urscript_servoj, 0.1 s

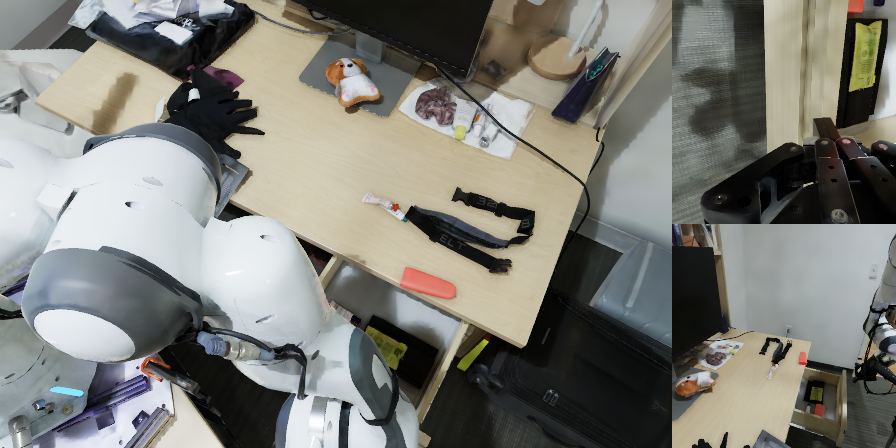R joints -34 51 -20 -119 95 139 -63, 322 -395 -58, 44 14 -89, 85 26 46, 0. Camera 231 -433 931, 30 34 -89, 74 -67 0
servoj([-0.5962, 0.8883, -0.3555, -2.0782, 1.6585, 2.4282, -1.0944])
rq_move(255)

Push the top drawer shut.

servoj([-0.6008, 0.8934, -0.3517, -2.0746, 1.6613, 2.4295, -1.0978])
rq_move(254)
